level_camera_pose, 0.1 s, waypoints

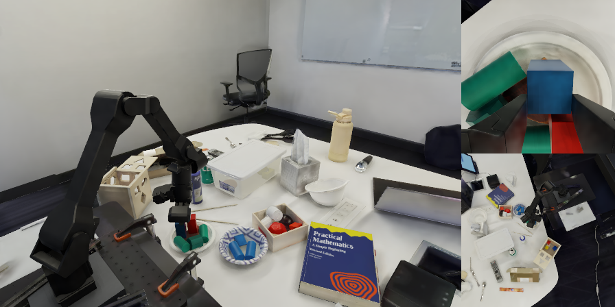R -174 560 681, -11 99 -2, -9 1 100, 27. Camera 644, -1 44 90, 100 3 0
R457640420489599498491501600027

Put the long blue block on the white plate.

R457640420490599498490501600023
